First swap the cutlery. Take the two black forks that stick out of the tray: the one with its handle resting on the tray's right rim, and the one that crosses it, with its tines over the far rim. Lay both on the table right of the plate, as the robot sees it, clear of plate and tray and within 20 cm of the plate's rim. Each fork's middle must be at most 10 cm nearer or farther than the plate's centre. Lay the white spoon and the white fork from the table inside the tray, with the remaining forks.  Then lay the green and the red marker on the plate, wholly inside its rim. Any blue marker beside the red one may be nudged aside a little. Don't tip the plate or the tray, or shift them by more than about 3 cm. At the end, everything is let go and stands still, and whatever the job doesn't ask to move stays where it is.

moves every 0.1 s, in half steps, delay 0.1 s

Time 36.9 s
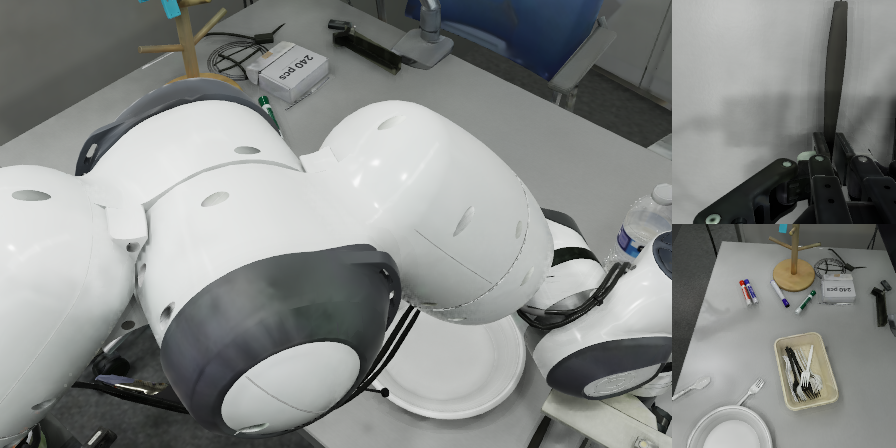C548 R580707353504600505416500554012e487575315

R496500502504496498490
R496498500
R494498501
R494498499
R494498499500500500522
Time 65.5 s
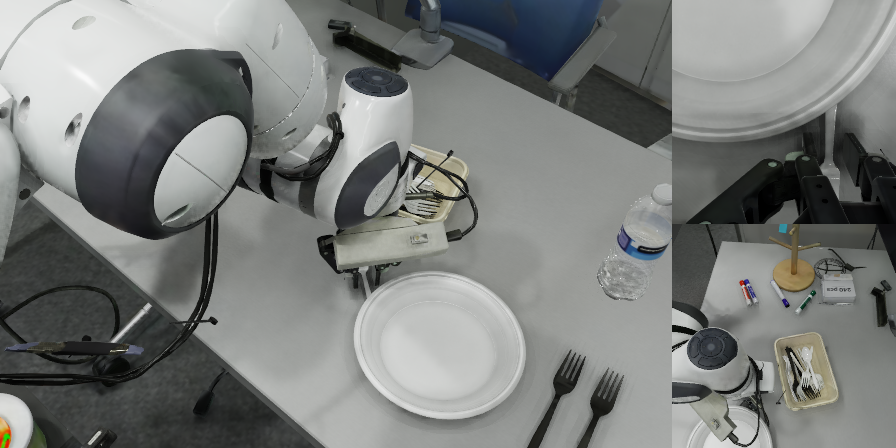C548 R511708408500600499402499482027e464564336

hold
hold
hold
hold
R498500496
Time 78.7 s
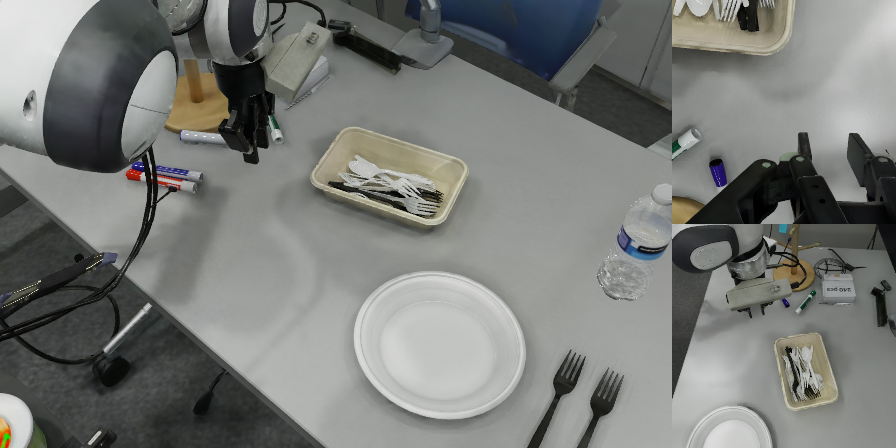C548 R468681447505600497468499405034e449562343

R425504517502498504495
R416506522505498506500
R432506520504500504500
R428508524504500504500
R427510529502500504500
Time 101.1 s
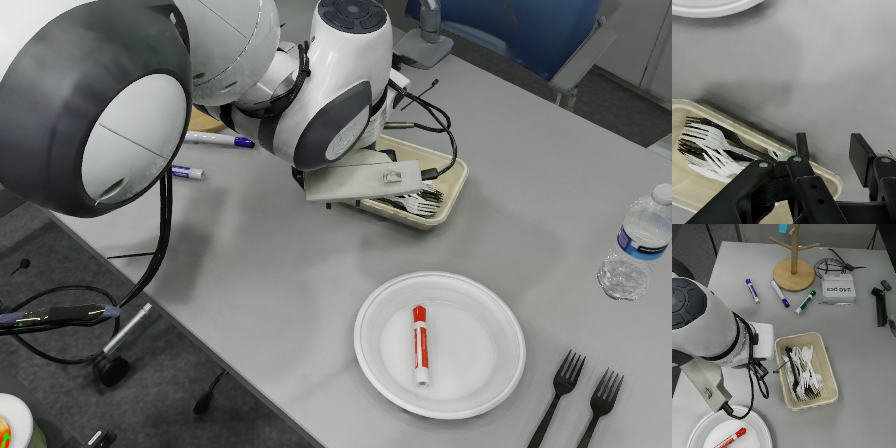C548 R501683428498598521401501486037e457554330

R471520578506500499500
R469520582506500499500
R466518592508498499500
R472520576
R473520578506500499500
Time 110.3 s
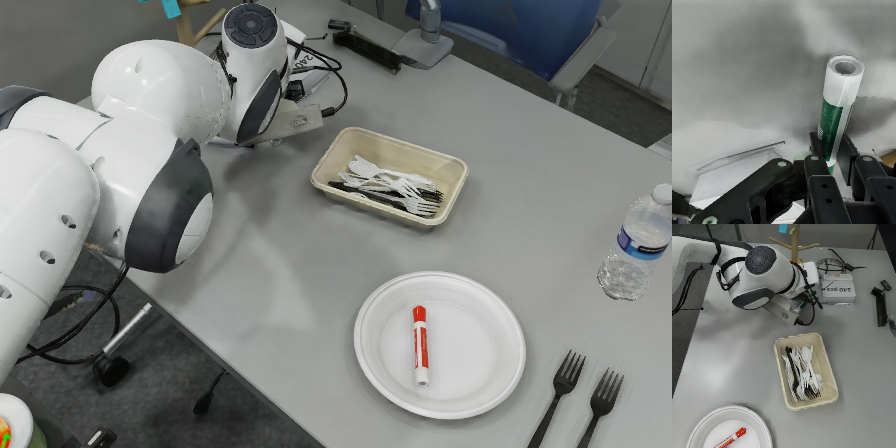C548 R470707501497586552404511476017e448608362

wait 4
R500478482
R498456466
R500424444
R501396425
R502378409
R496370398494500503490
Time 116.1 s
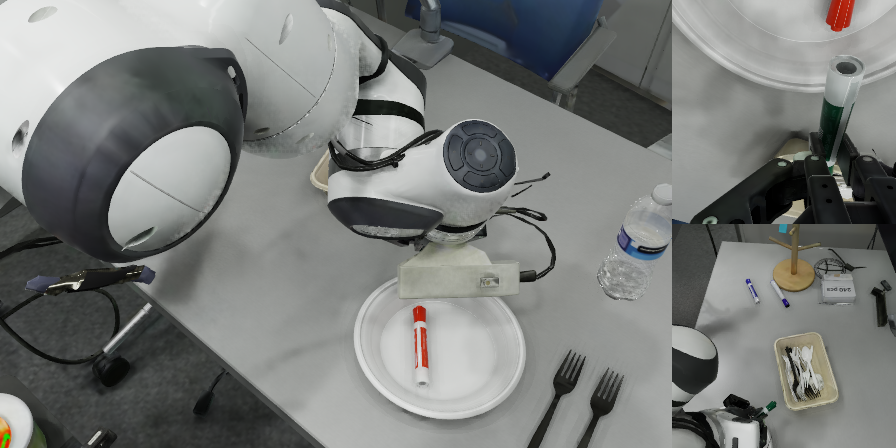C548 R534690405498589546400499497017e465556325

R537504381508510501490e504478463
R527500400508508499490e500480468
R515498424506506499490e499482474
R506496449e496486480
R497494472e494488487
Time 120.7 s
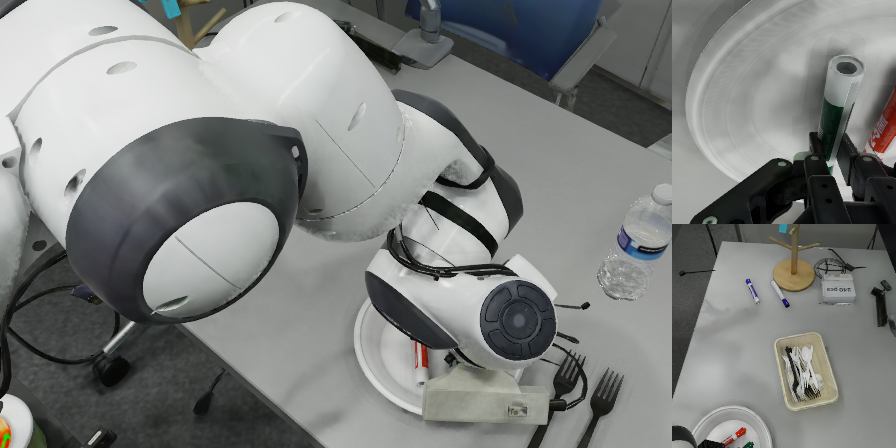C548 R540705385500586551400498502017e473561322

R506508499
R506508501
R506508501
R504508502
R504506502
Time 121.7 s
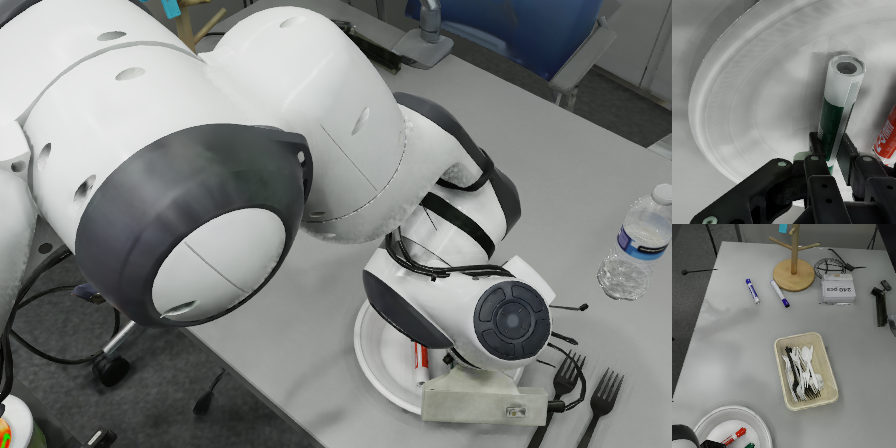C548 R541705385502586551400500503017e474562322

hold
hold
R498500500500500500520
R498500500500500500520
R498500500500500500520
R500500498498500500511
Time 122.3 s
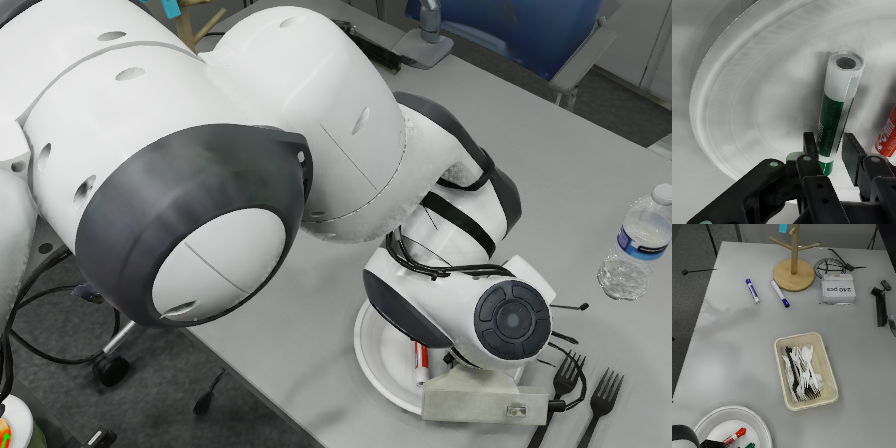C548 R541705385502586551400500504035e474562322

hold
hold
hold
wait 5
R496472496
R491444495
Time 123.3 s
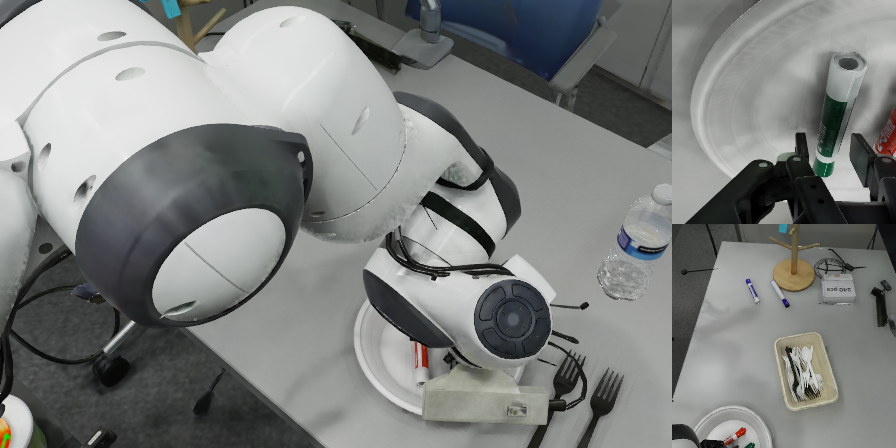C548 R541705385502586550400500503037e473561322

R491400495500502500519
R485364496502500502519
R479344492502500502540
R473338489502500504530
R471366489503500506531
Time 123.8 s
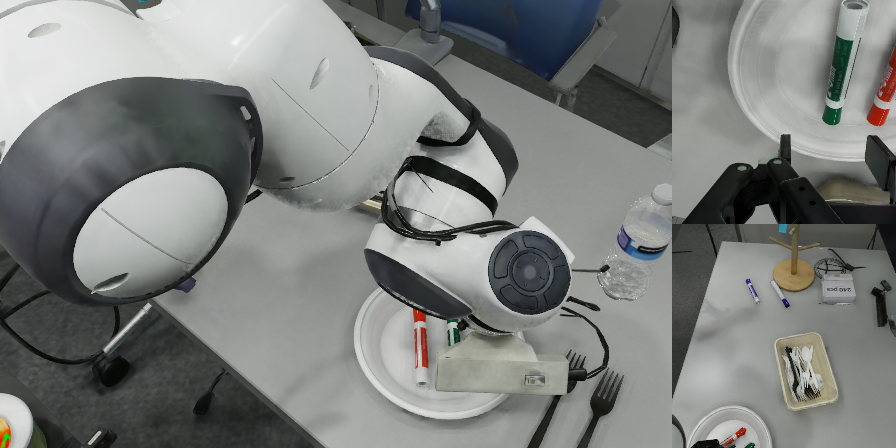C548 R544686386504587550400503504068e466553319

R473396491503500506521
R473440489501498506511
R472472487501498506500
R475492489501498508500
R477498489501498506500
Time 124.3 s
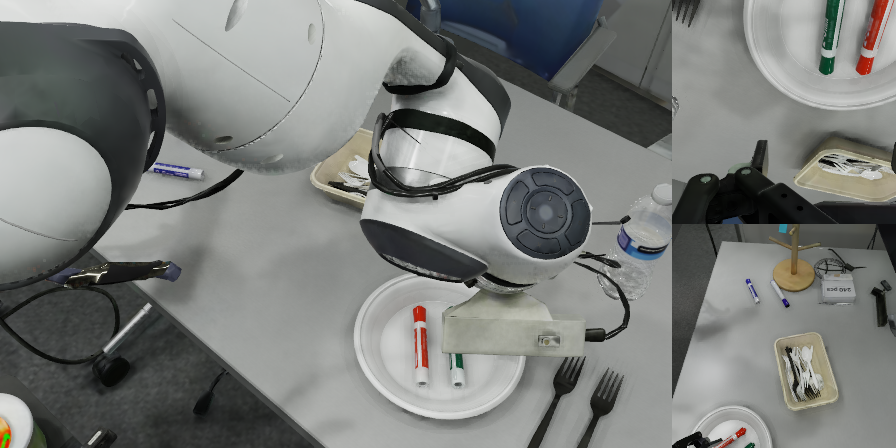C548 R543673386504586550400502504089e459545314

R479496490501498506500
R481494492
R483492494
R490490497
R494492499
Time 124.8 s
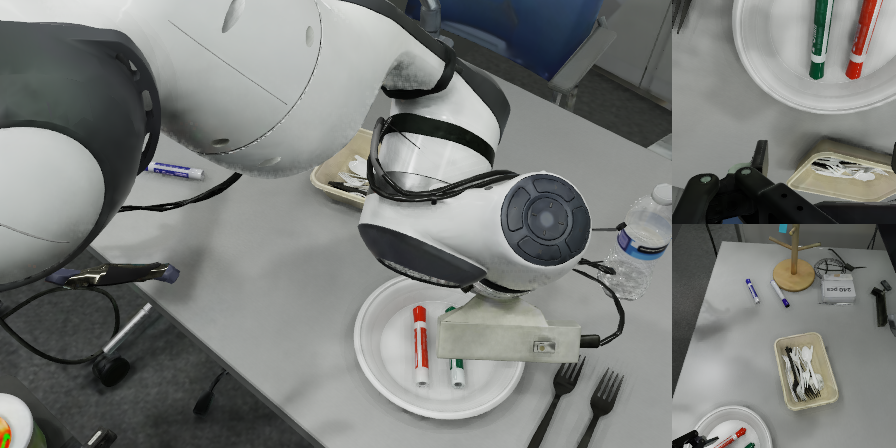C548 R541673385502586551400500503089e459545314

R496496500
hold
hold
hold
hold
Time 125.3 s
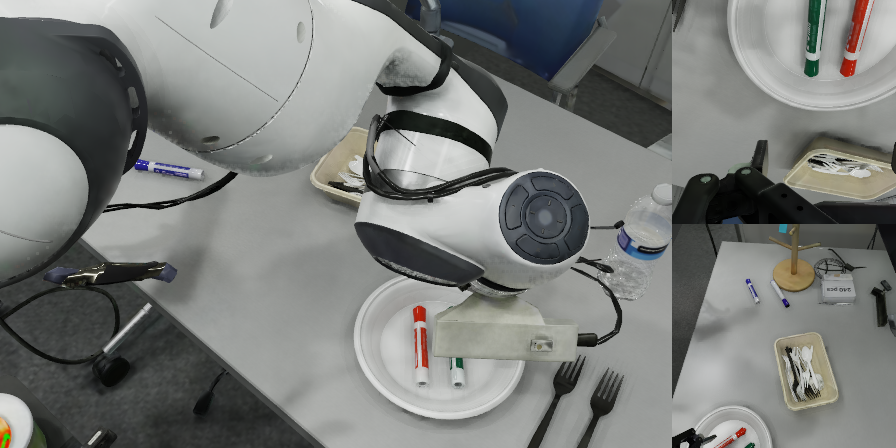C548 R540673385502586551400500503089e458544313

R504502500
R504502500
hold
hold
hold
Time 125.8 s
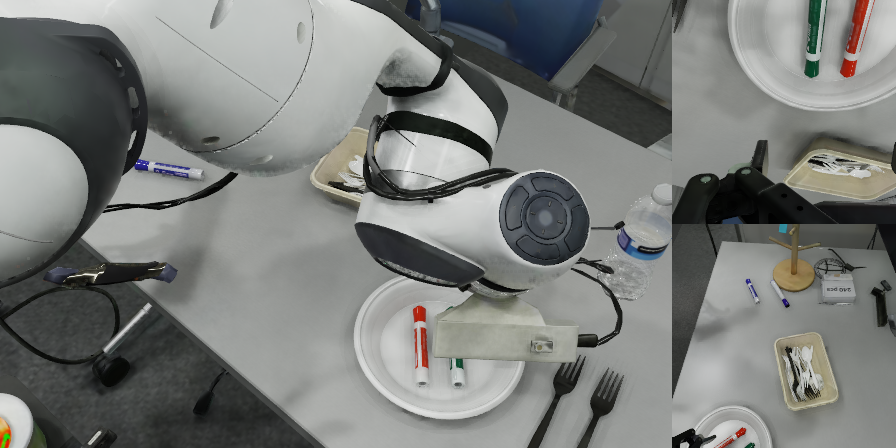C548 R541673385502586551400500503089e458544313

hold
hold
hold
hold
hold
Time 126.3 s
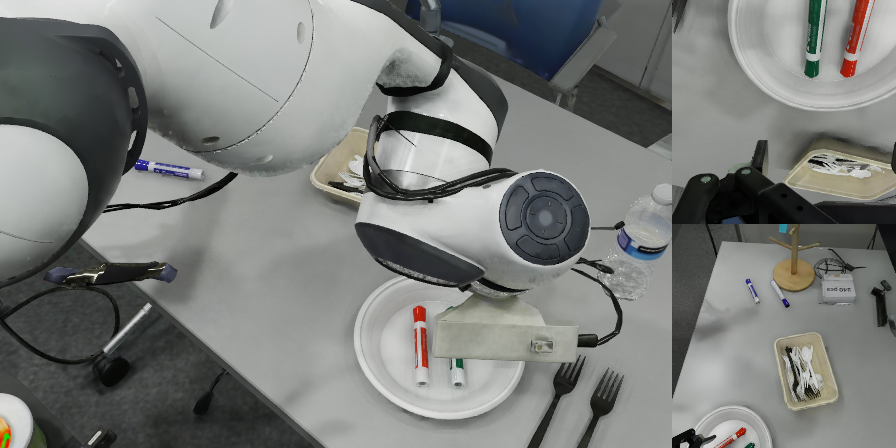C548 R541673385502586551400500503089e458544313

hold
hold
hold
hold
hold
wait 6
done
